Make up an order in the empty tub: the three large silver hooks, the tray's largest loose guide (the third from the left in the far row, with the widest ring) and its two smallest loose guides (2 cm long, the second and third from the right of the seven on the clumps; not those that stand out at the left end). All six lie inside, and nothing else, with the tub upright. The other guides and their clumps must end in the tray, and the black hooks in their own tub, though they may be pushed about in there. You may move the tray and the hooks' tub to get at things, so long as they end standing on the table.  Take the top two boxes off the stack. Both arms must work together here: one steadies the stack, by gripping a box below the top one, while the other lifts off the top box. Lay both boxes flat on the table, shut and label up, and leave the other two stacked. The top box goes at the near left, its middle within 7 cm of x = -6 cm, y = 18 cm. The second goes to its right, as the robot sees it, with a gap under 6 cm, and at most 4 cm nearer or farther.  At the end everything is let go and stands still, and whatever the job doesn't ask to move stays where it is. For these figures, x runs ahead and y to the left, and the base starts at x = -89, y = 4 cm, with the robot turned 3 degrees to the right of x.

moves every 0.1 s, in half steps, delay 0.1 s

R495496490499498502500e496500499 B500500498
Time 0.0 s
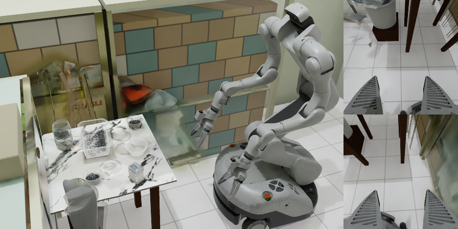C534 R535870715453587485470500596119e648763740 L569870604454587483468501595119e683763632 E500533

R477480461494494505500e488502498
R454454419489488507500e472504495
R431426378486482512500e456504493
R421400345483476516500e444504491
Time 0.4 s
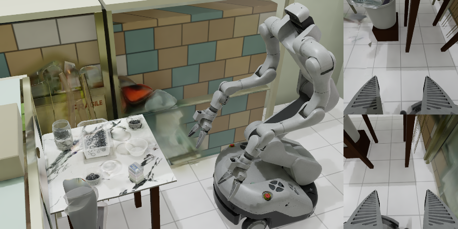C534 R526860697451583474461506592119e642763739 L569870604454587483468501595119e683763632 E500533

R416372319479470519500e432502489
R420348301476464522500e419498489
R435326287478458524500e409494488
R456314285480452525500e400488490
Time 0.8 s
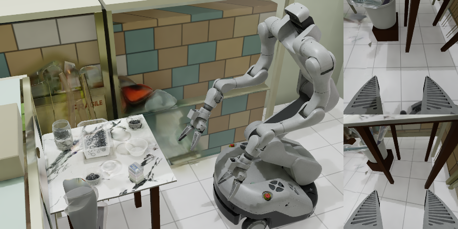C534 R515835660450572451440512579119e630763737 L569870604454587483468501595119e683763632 E500533

R484306290483448526500e392480489
R511308302488446526500e385472491
R541322322494444525500e381462492
R560344355500444527500e380452496
